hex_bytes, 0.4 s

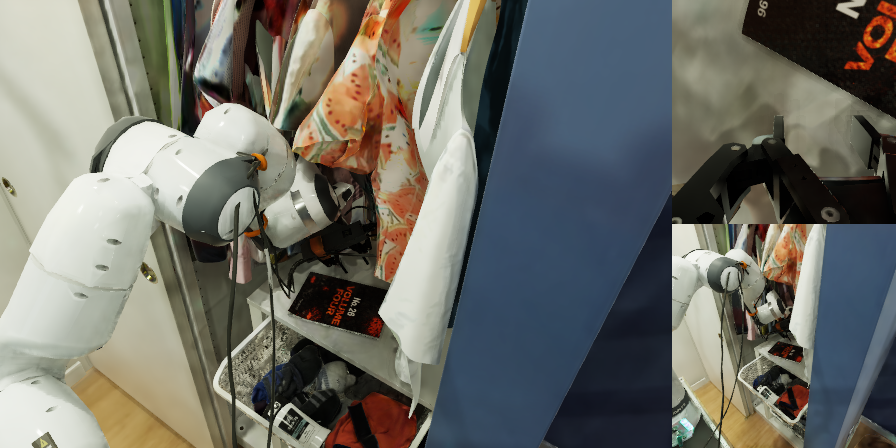R 48 862 889, 45 89 4, -89 45 -8, 52. Camera 900, 0 64 77, 100 0 0

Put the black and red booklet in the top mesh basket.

8047F880D7EE8007E9688
